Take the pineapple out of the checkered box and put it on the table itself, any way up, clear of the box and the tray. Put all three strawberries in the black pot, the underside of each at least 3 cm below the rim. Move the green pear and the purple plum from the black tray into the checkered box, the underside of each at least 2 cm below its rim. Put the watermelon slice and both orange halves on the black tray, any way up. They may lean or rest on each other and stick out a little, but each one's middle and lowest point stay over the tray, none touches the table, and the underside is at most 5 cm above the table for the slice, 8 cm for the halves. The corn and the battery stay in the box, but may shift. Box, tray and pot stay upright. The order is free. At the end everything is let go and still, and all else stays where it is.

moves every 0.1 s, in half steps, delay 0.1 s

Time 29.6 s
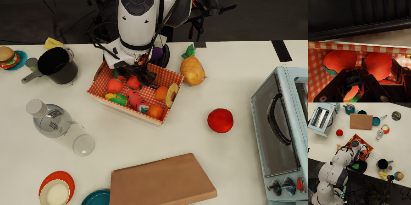C563 R477653346488599505592513463043e503499414

R505500505502500499460
R505500505502500499460
R505500505502500499460
R505500505
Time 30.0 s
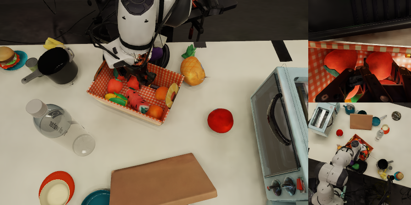C563 R477653346488599504592513463040e503499414

R503500505
R503500505
hold
R502472501
R504444499
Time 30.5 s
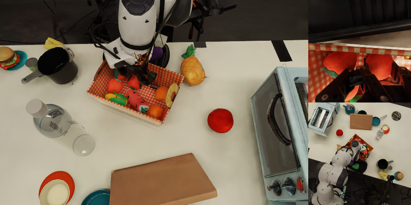C563 R477653346488599505592513463040e503498415

R505398497498504499490
R505364497499508498490
R493342502497512497490
R480332507497516497490
